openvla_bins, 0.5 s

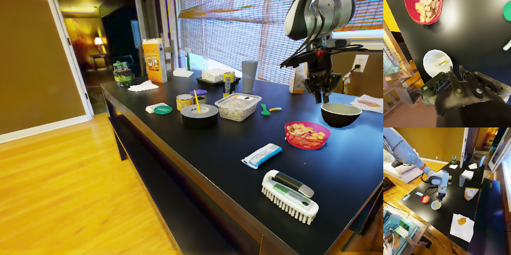R 491 -104 696, 18 97 16, -28 -10 96, 25. Camera 322, -6 -89 -44

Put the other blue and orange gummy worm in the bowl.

93 117 160 153 146 143 89
